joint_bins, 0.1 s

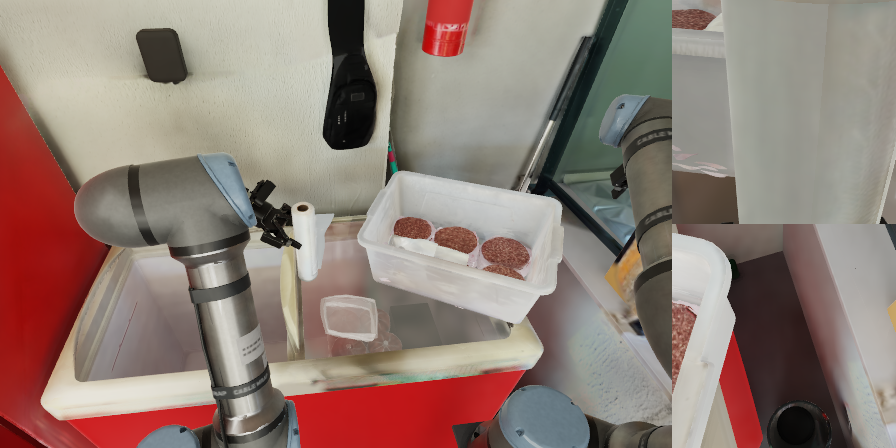R joints -120 -76 -101 -76 94 -13, 345 -631 372, 29 -9 -95, -29 -96 0, 88. L joints -79 -123 -87 -112 42 149, 544 68 141, -38 -83 -41, -91 42 0, 63. Camera -204 62 856, 74 -8 -67, -11 -99 0

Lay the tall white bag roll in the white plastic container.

128 128 128 128 128 128 255 128 128 129 127 128 128 64
